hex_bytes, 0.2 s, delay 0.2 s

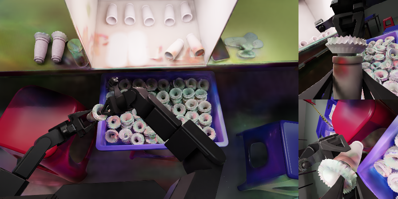R -154 786 311, -76 63 -12, 54 73 41, 17. L -198 816 307, 86 -11 49, 49 41 -77, 46. Camera 750, 3 91 42, 100 -3 0

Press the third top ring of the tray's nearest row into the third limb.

800800803800800800FFF800800800800800800FE5
